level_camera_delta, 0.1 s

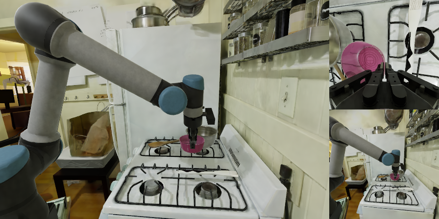R 110 301 659, 3 97 26, -11 26 -96, 3. Camera 429, -1 21 98, 100 4 0

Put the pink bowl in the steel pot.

R514438523500500499497
